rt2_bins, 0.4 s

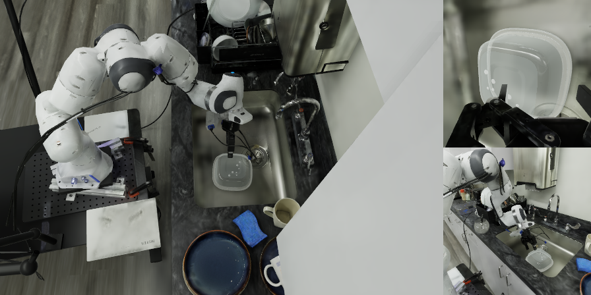R 557 -24 -80, -12 -52 -85, 15 83 -53, 88. Camera 394 -605 1152, 10 44 -89, 98 -20 1

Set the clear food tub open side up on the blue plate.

0 130 128 110 128 128 127 0
